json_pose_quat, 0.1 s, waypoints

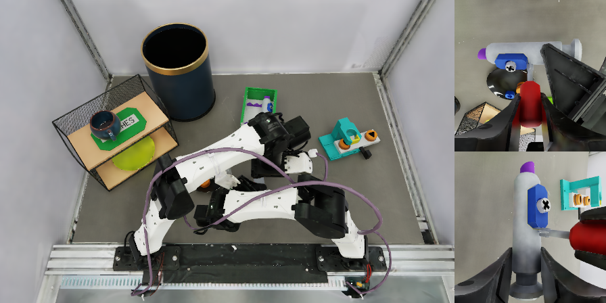R 191 -35 106, 84 -33 -43, 14 -64 76, 32. L 211 -32 175, 7 -10 -99, -100 4 -8, 22. Camera -157 31 965, 48 3 -87, 1 -100 -3
{"right": {"position": [0.191, -0.035, 0.106], "rotation": [0.338, 0.806, 0.257, 0.413], "gripper": 0.032}, "left": {"position": [0.211, -0.032, 0.175], "rotation": [0.010, 0.689, -0.722, 0.063], "gripper": 0.022}}

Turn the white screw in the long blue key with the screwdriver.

{"right": {"position": [0.190, -0.037, 0.108], "rotation": [0.342, 0.803, 0.262, 0.411], "gripper": 0.000}, "left": {"position": [0.215, -0.033, 0.178], "rotation": [-0.009, 0.690, -0.720, 0.075], "gripper": 0.000}}
